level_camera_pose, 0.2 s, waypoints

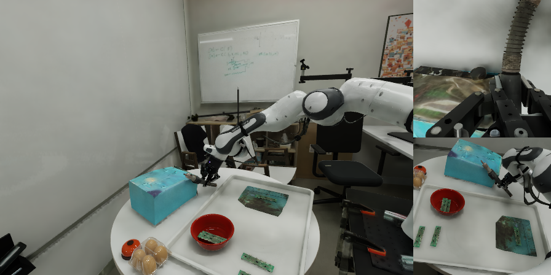R -41 525 963, -49 87 -7, 62 29 -73, 25. Camera 590, -1 27 96, 100 5 0
R490631491451587493562529427025

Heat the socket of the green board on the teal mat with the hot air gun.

R490631490451587493562529427000
